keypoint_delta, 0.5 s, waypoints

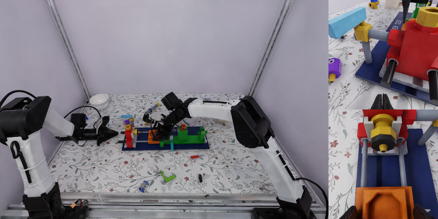R -56 590 520, -68 74 1, -1 -1 100, 66. L -262 614 543, 89 32 31, 33 -1 -94, 0. Camera 660, -1 64 77, 100 2 0

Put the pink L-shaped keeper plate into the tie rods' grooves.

R512492499501500495501501504 L486475487490519512486521511
